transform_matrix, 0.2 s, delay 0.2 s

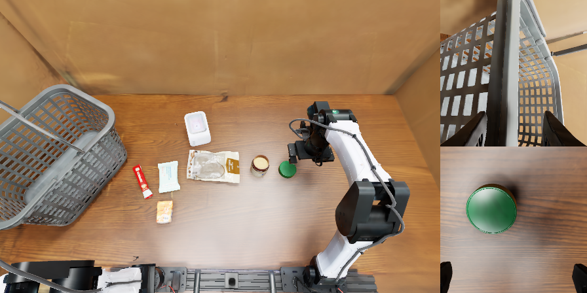R 367 -253 120, -1 0 -100, 2 -100 0, 92. L 122 649 289, 89 32 -31, 39 -21 90, 40. Camera 31 38 858, 47 1 -88, 0 -100 -1
right matrix: 1.000 0.022 -0.009 0.367 0.022 -1.000 0.003 -0.253 -0.009 -0.004 -1.000 0.120; gripper: 0.092
left matrix: -0.226 0.387 0.894 0.122 0.924 -0.205 0.322 0.649 0.308 0.899 -0.311 0.289; gripper: 0.040

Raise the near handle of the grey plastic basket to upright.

right matrix: 1.000 0.023 -0.008 0.368 0.023 -1.000 0.003 -0.253 -0.008 -0.004 -1.000 0.120
left matrix: -0.226 0.387 0.894 0.127 0.925 -0.204 0.322 0.646 0.307 0.899 -0.312 0.289
